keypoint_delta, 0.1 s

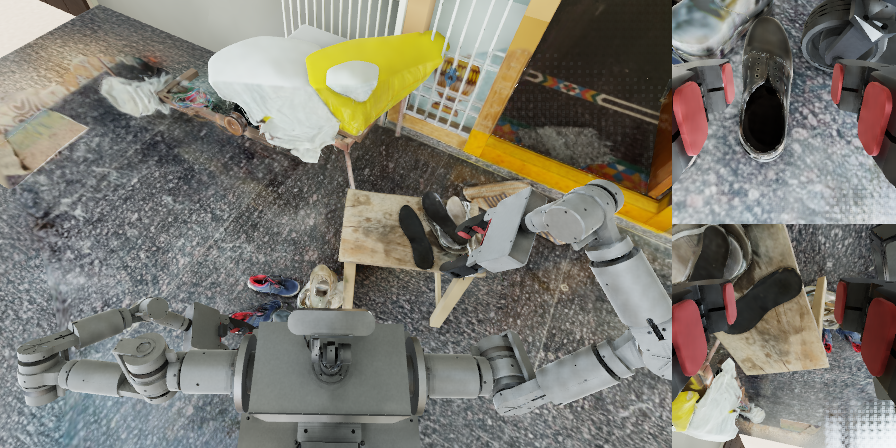R 354 894 471, -20 94 27, -46 15 -87, 106. L -298 1440 330, 62 78 -6, 16 -21 -96, 106. Camera 1586, 2 85 53, 100 -2 0

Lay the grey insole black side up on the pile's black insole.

R497502498499502500501501499 L499495500500500499500499500
